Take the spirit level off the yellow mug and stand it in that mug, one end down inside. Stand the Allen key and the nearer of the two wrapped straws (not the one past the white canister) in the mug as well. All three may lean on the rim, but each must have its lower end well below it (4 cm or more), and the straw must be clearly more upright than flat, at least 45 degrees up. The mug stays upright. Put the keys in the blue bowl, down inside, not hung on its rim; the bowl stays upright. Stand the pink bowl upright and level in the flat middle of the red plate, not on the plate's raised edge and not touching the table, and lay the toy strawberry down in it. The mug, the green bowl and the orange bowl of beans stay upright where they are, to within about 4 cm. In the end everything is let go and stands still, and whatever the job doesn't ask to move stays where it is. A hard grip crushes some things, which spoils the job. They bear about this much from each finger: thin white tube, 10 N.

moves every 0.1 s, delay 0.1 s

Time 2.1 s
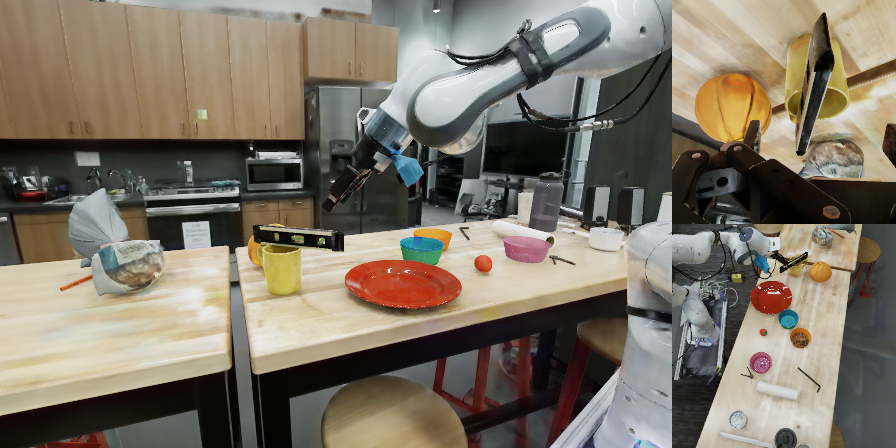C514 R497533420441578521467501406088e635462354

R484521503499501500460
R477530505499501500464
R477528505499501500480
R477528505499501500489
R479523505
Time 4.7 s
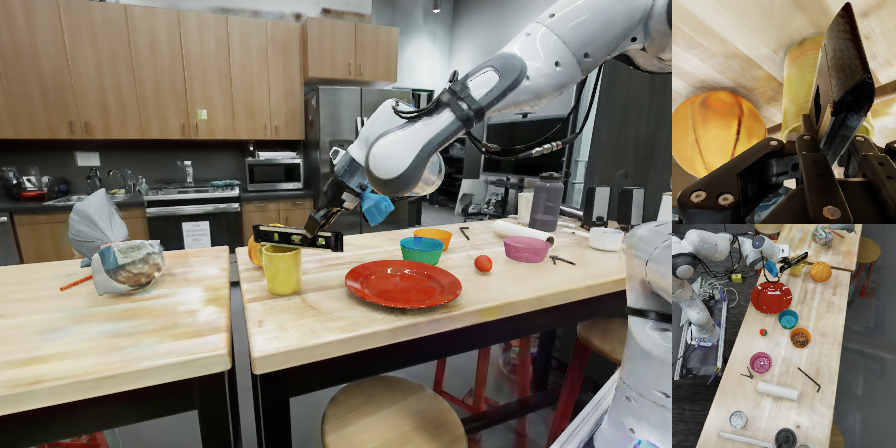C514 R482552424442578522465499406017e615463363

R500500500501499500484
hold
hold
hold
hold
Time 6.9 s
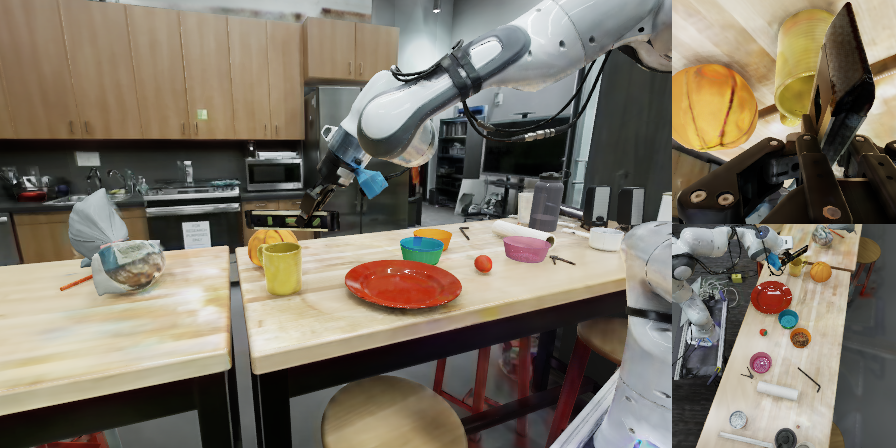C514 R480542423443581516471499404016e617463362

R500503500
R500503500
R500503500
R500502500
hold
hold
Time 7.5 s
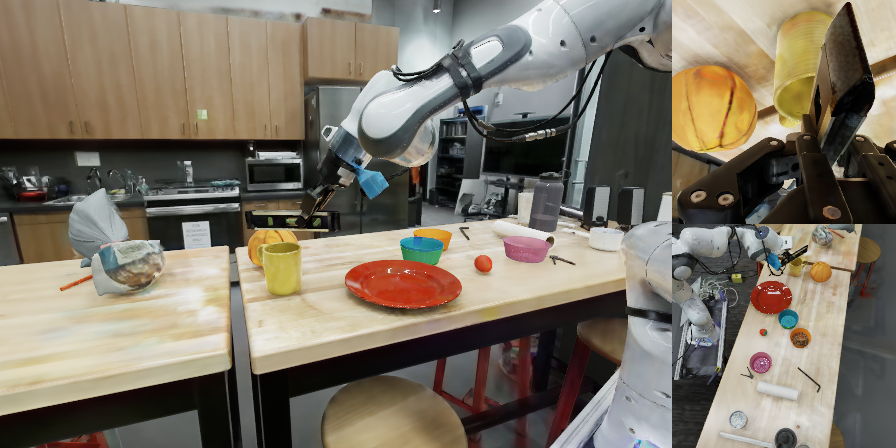C514 R481542423444581516471499404016e617463362

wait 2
R499499500500498499490
R499498500500495497490
R498496499499489493490
R496492498497485490490
R493488499497481488490
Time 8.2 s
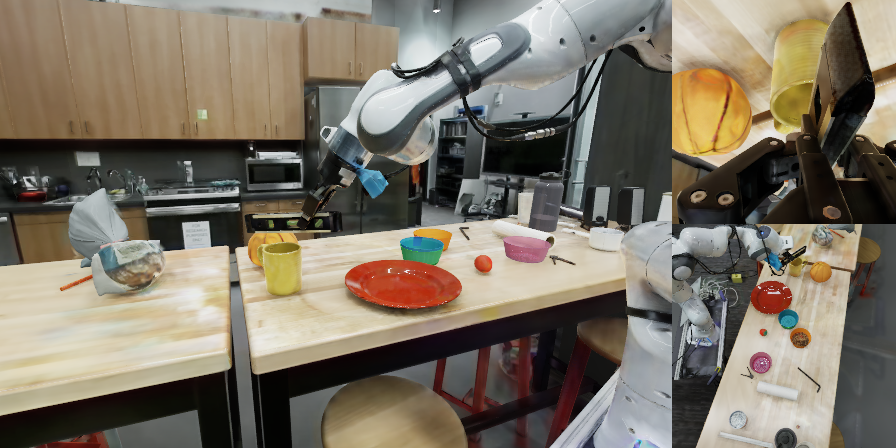C514 R482542422446583512478499403016e617463362

R489487501498479486490
R487489503499478485490
R485492504500478485490
R484494505501478484490
R485494506503478484490
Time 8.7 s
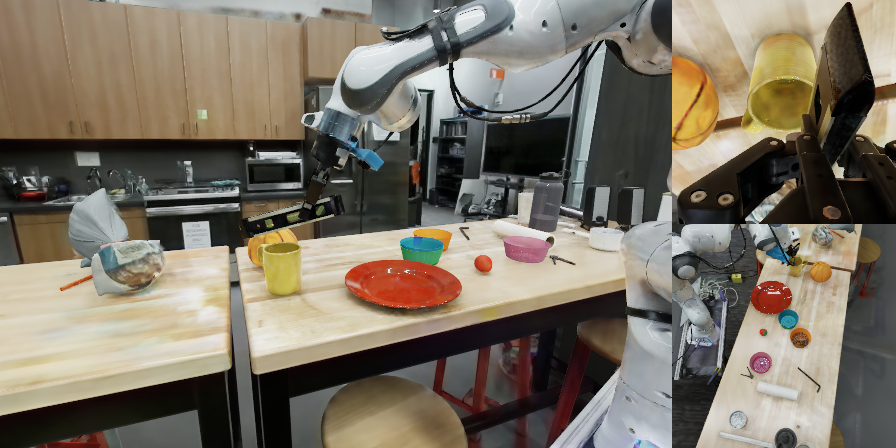C514 R482537419460592496506498400016e612464365

R486494508505478483490
R488494510506479483490
R489494511508479483490
R490494512509479483490
R490494512510478483490
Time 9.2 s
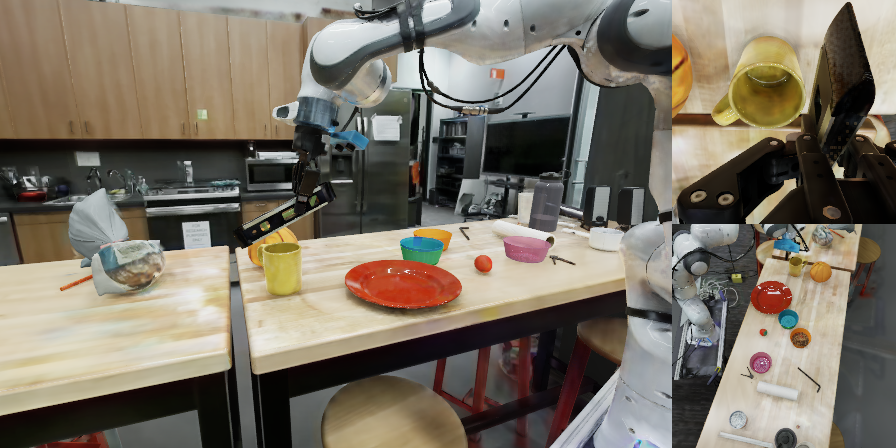C514 R480534417480597489536497407016e600467369

R490493512511479483490
R490493512511479484490
R490493513512479485490
R491492513513479485490
R492492514513479485490
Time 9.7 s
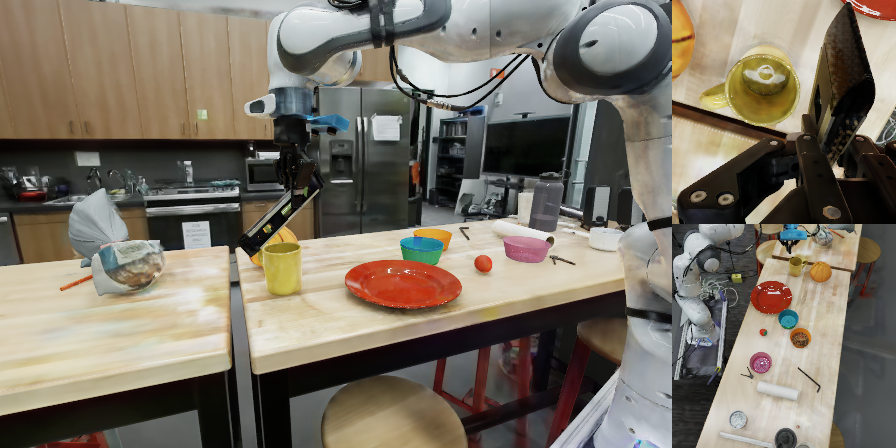C514 R478530416499600496562498422016e588473371

R492491513514480486490
R491491514515480486490
R491490514515480487490
R491490514516480487490
R491490514516481487490
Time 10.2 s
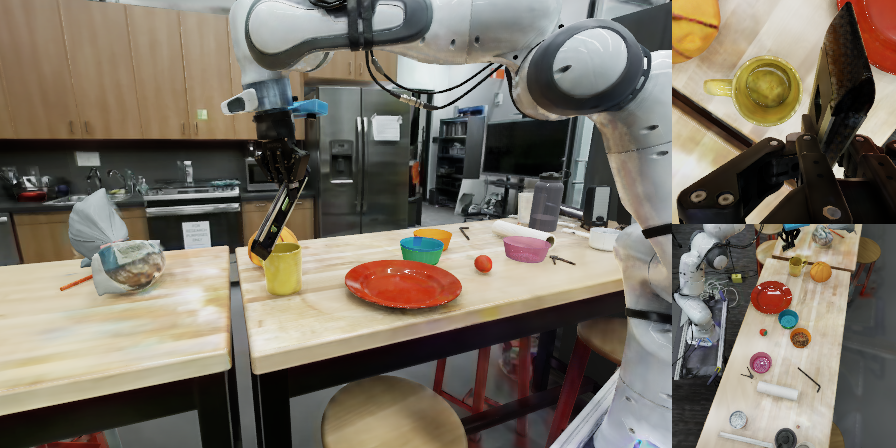C514 R476527416513598513582497443016e579479370

R491489514517482487490
R490489514517482488490
R489489515518482488490
R489490515519483488490
R489490515520484487490
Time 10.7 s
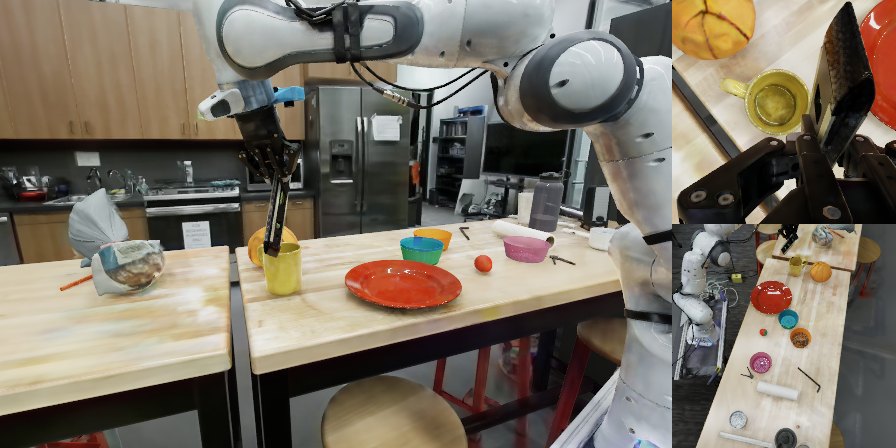C514 R473523416519592535594493468016e573483365

R487491516521486487490
R485492517522486488490
R483494518523488489490
R483495519523489491490
R487497518519492493490
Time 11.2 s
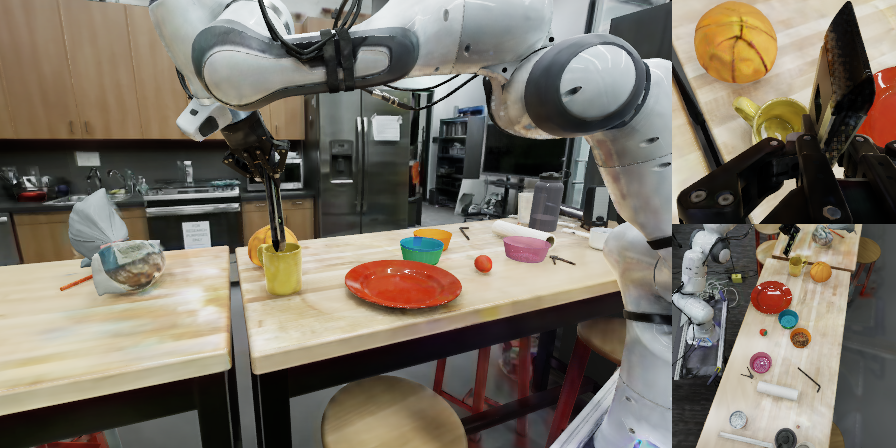C514 R468520417522578559598484485016e570485360

R490498518517494495490
R491497518516495496490
R491497518517494497490
R492497516516495497490
R493498515514496498490
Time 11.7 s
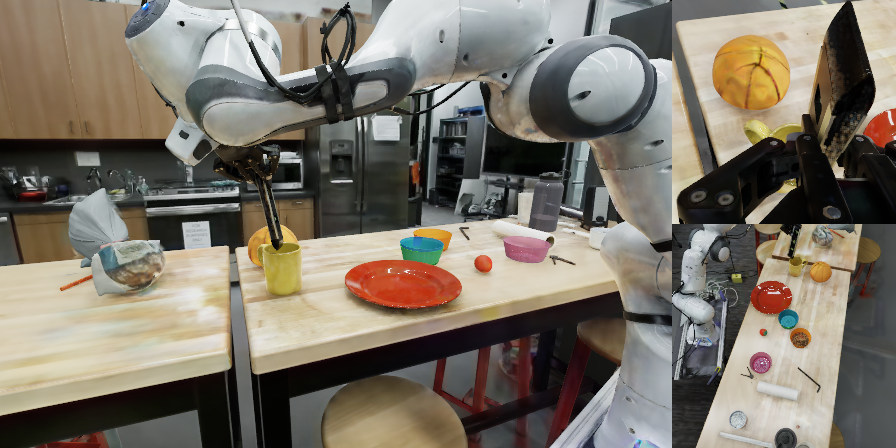C514 R464520419519565573598480492016e568486357

R495498514513497499490
R497496513511498500490
R499496512509499500490
R500495511507501501490
R501495511506501502490
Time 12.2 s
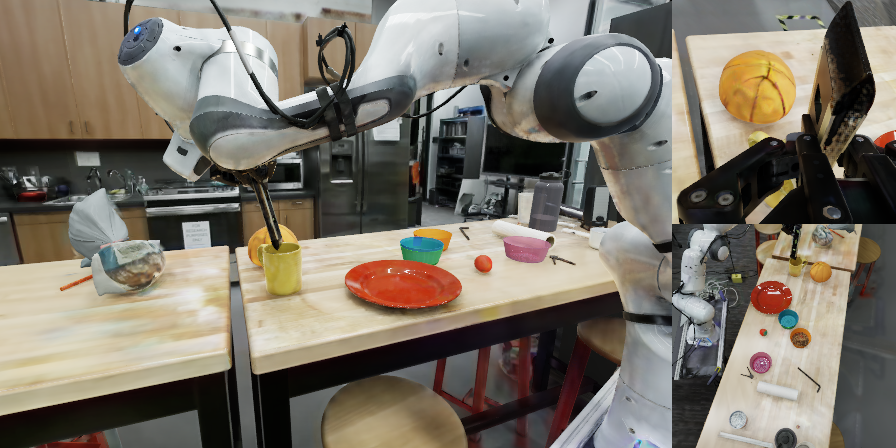C514 R462521420518559579597478495016e568486356

R501494511506501502490
R501495511506501502490
R501496508505501502490
R501498505503501501490
R501499502
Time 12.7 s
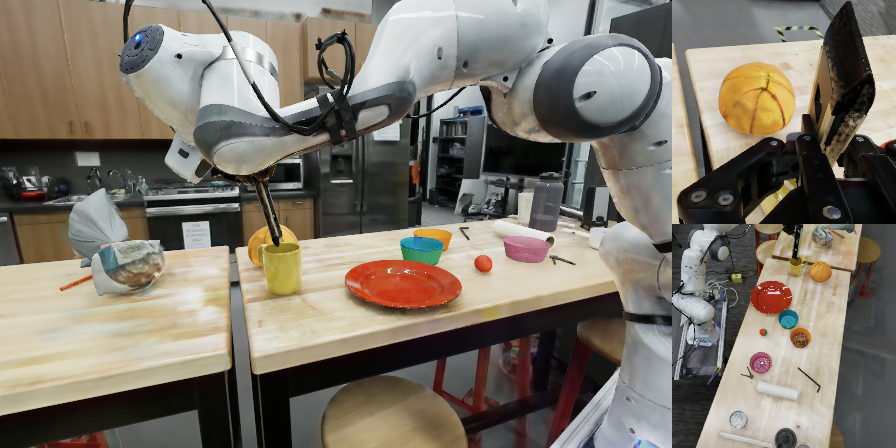C514 R462520423518555582598479493016e568486356

hold
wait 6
R500506500
R500512501499500499490
R500526502498500497490
R500538503496500495490
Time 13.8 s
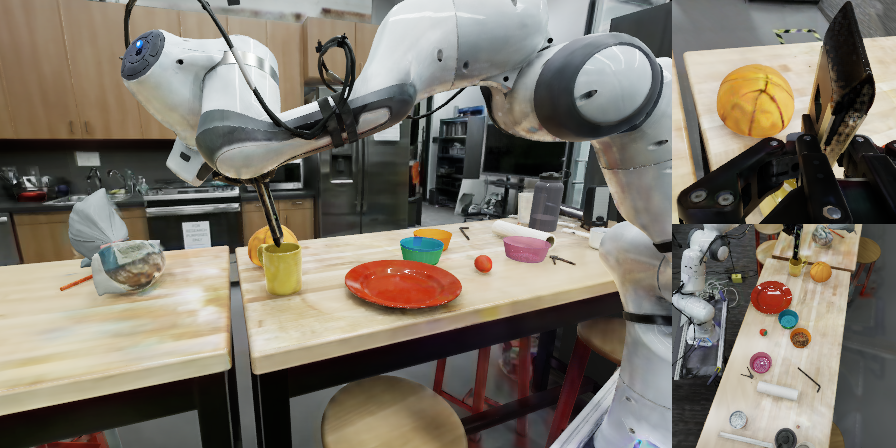C514 R462521423518554582597479493016e569486356

R499534503497501496490
R497538504496501496490
R495541504495502496490
R495541504494502495490
R494541503494502495490
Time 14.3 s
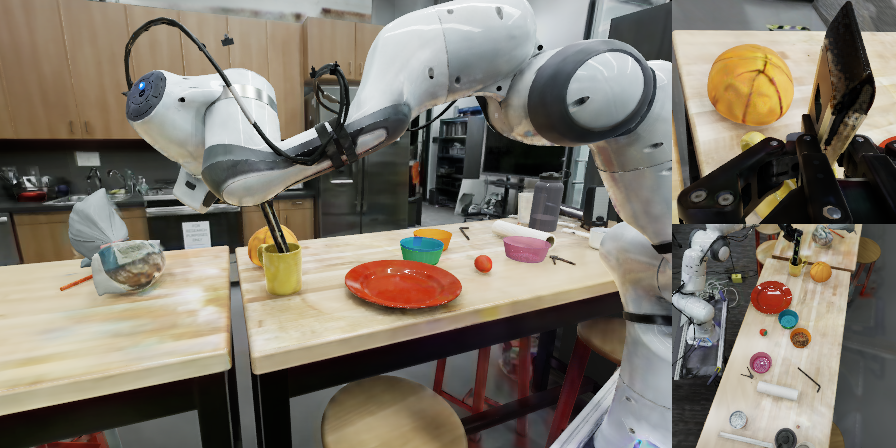C514 R464532424522554582596472493016e567487357

R494538503493502495490
R493535502493502495490
R493527501493501496490
R492521501494501496490
R492515500494500497490
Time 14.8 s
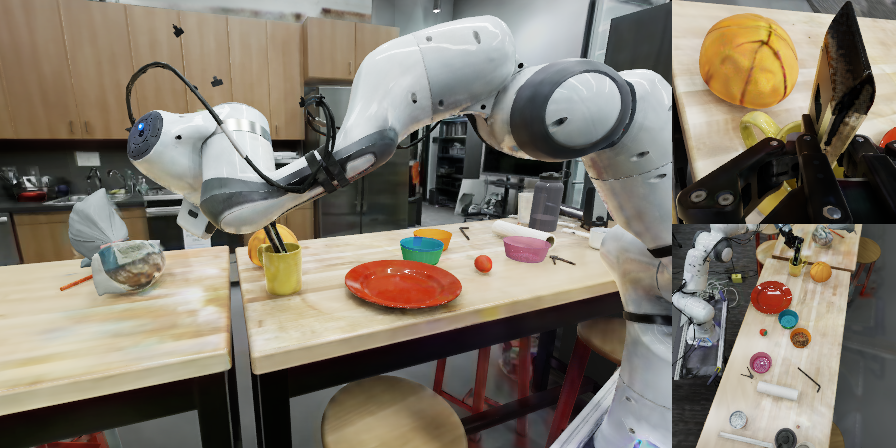C514 R464543425526554580594467492016e564491357

R492510499495501498490
R493508499495501499536
R493507499495501499536
R494508499495501499536
R494508499495501499527
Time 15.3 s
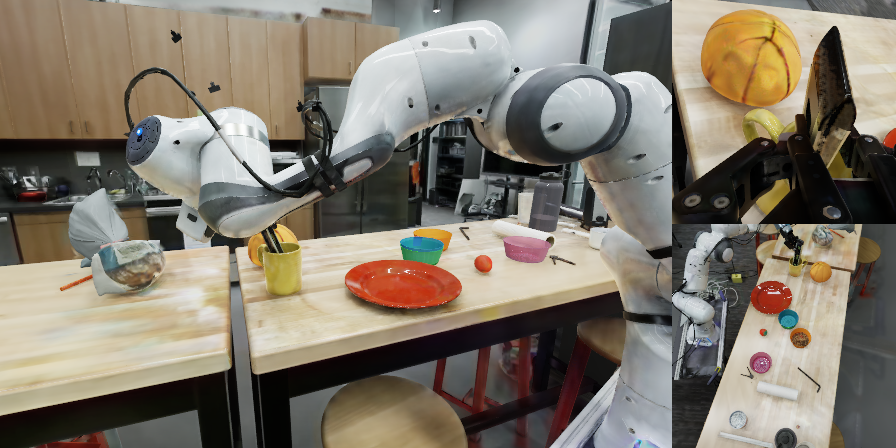C514 R463544425526554580594466493032e563492358

R495507500496501499514
R495503500
R496498499
R497496498
R499495498
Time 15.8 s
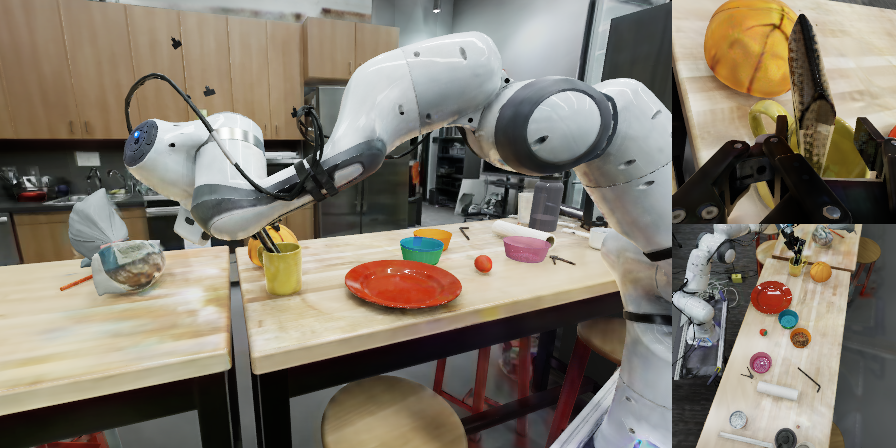C514 R462547426528557577593464493053e561495359

R500497499
hold
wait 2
R500497495
R499494491
R496484481
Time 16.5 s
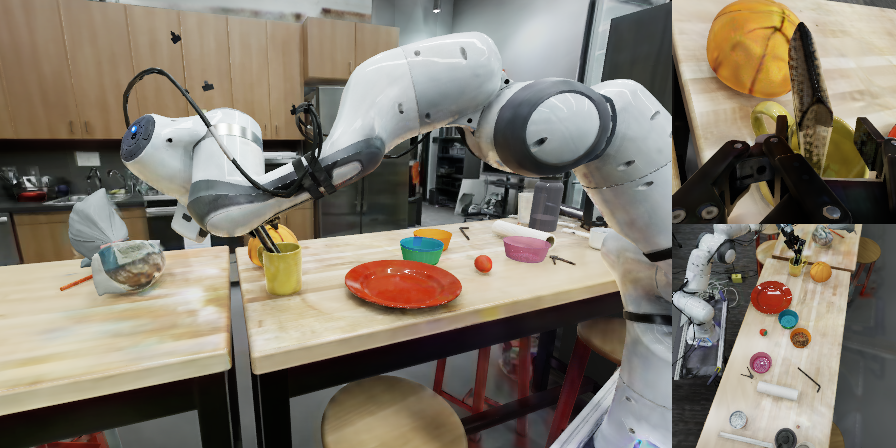C514 R462546425527558577593465493053e560495358

R493475473500500500500
R500461473498502502492
R507452477497503504492
R518443487495505507492
R529435496493506509500
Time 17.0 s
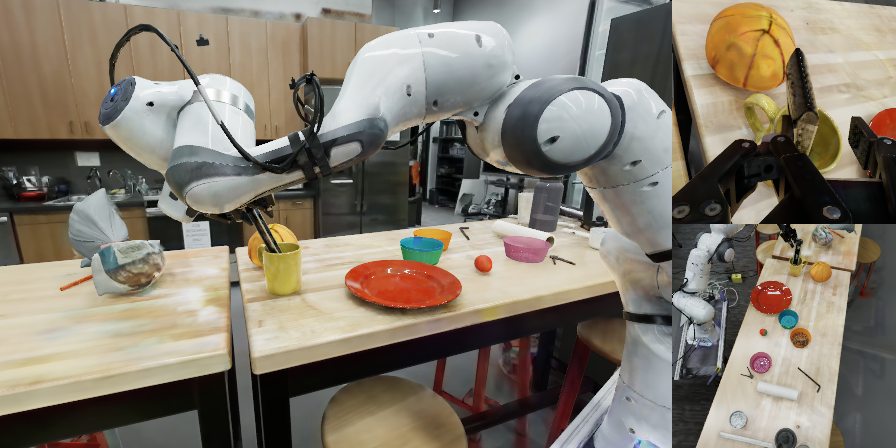C514 R462535417528560575594466492045e561494356

R537430500493507511500
R541428502492507511500
R543430503493507512500
R542433503494507512500
R540437503495507512500
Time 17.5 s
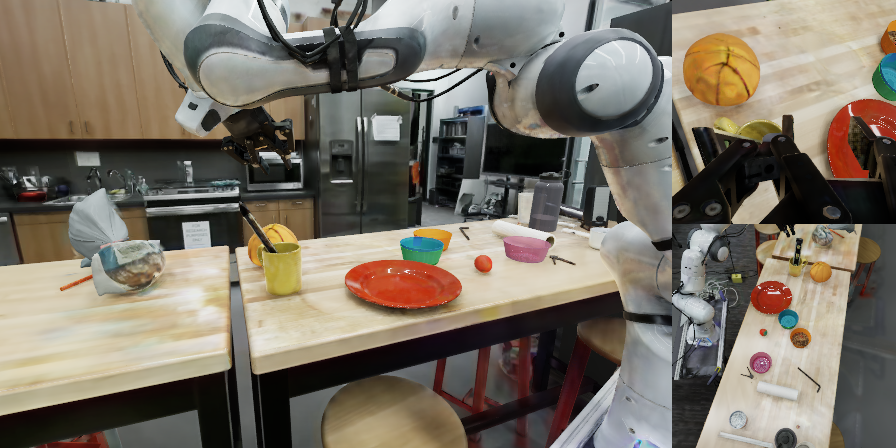C514 R474509417526570566597478485044e571484358

R539440503496508512500
R531453502497507510500
R523465502498506508500
R512482502499504505500
R505494502500503503500
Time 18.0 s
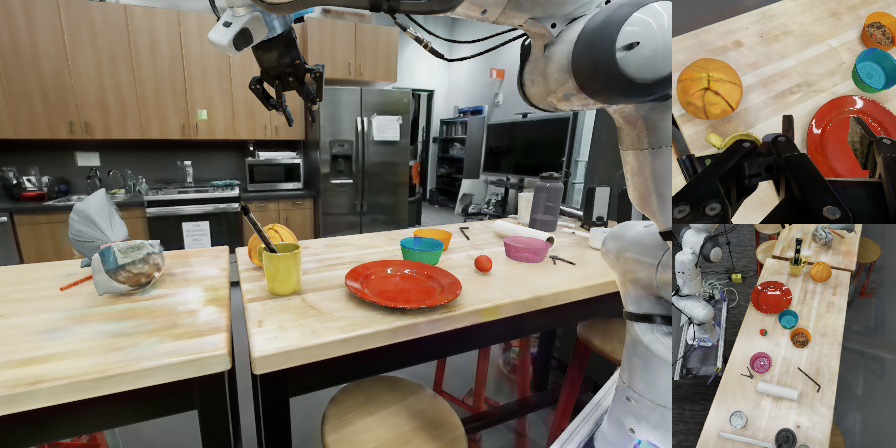C514 R486488417521577561597489480044e580476359

R502500502500502502500
R502501502
R502501502
R502501503
R502501502
hold
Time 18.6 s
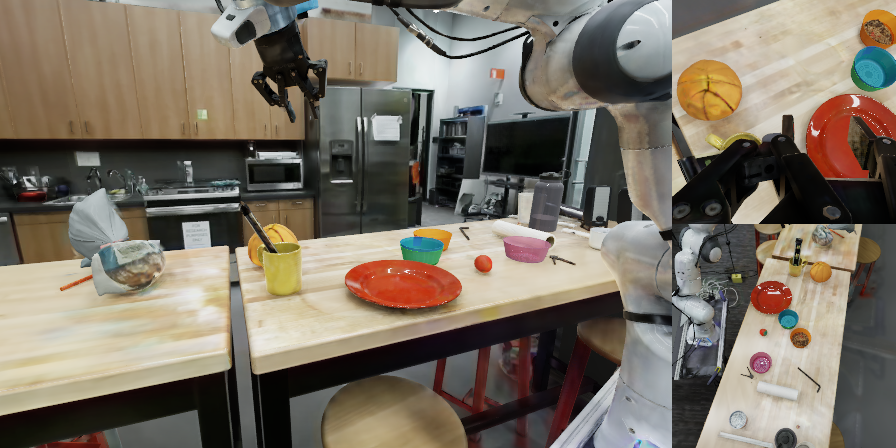C514 R487487417521577560597490478044e580476359

hold
hold
hold
hold
hold
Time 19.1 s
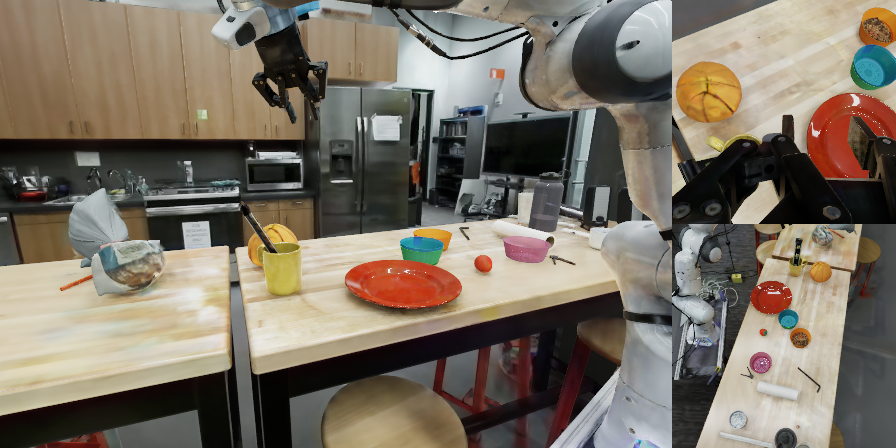C514 R487488418521577560597491477044e580476359

hold
hold
hold
hold
hold
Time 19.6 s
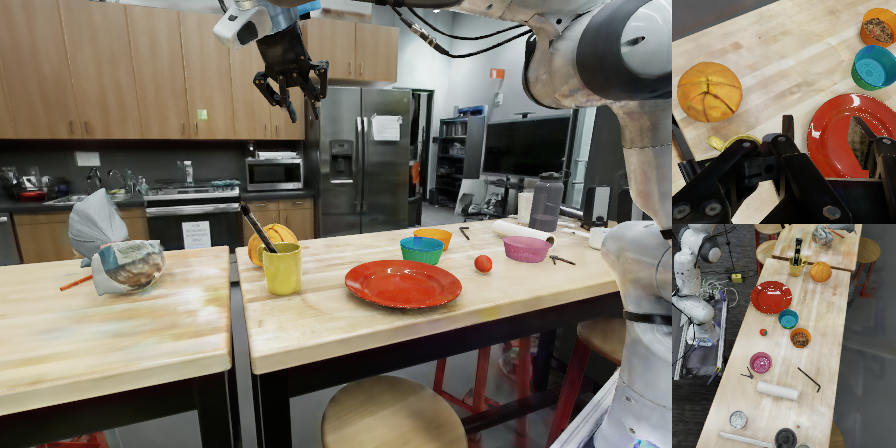C514 R487487418521577560597491478044e581475359

hold
R500501503e499501501
R504506513499501499500e500500504
R511513528497502497500e503499510
R520522547495504496500e507497518
R531530565492504494500e511496525
R543538579489504493500e517494530
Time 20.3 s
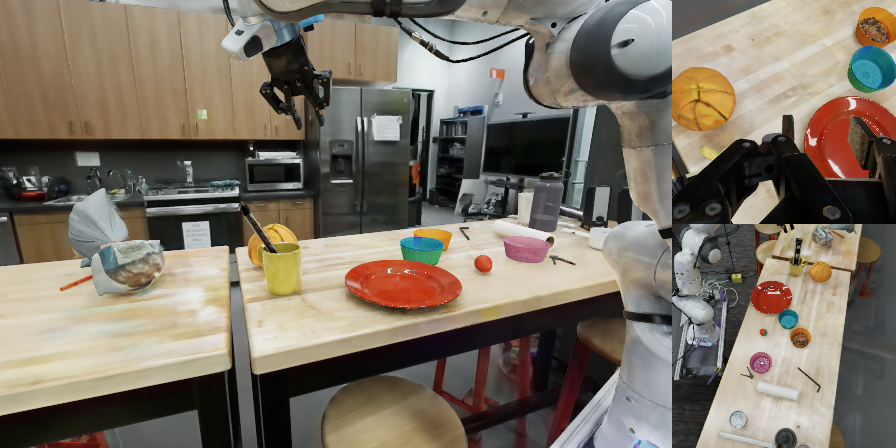C514 R490492425525578558596489474044e582475362

R556544586486505493500e523492532
R569549588485505494500e529490532
R581553587483506496500e534489530
R593557582482507497500e539488527
R605559574481508499500e542488524
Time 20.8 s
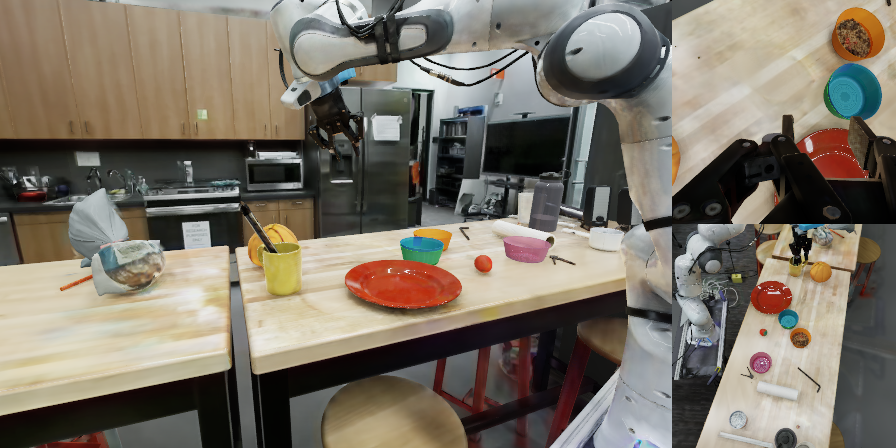C514 R514510460536585540591477466044e590473374

R614560565482509501500e544488519
R620560553482509503500e546488514
R623559541483510505500e546488508
R623557528484510507500e544489503
R620554516486510508500e541490498
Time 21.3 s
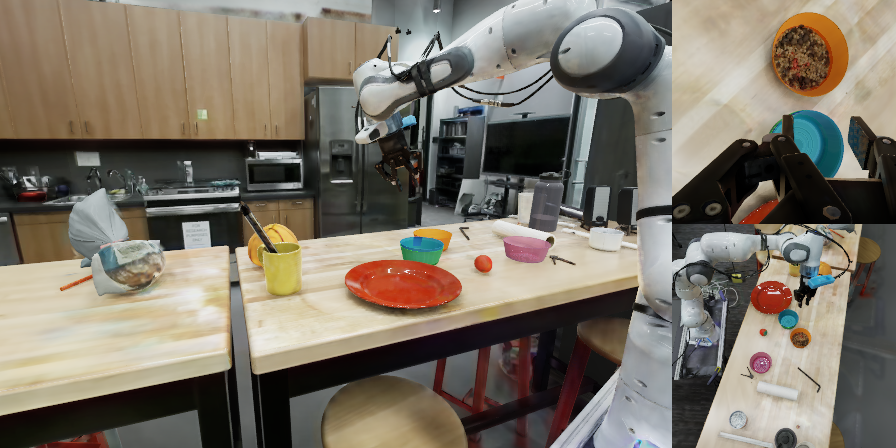C514 R559534486537592512586471457044e605470382

R614550505488511509500e537491493
R606545495489511509500e533491490
R595540488491510509500e529492488
R583534485493509509500e524493487
R570528483495507508500e520494487
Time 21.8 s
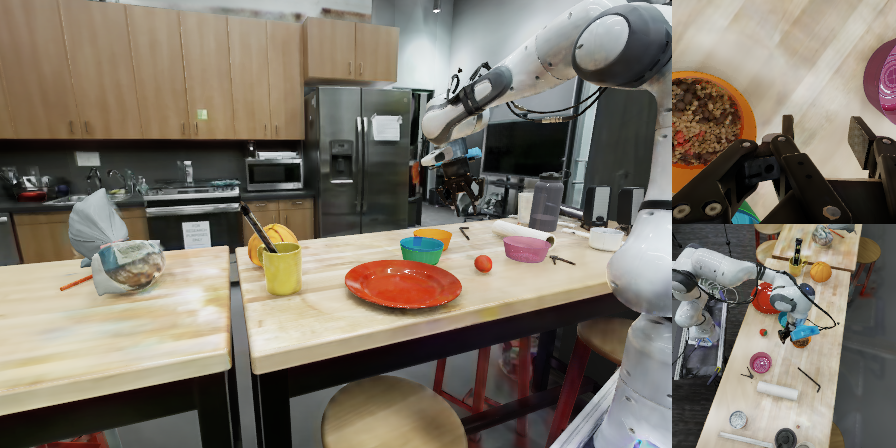C514 R603555488527596491579473445044e618467382

R557522484497506507500e515495487
R542515486498503506500e511496489
R525507491499501504500e507497492
R512500496e503498495
R503496501500497501500
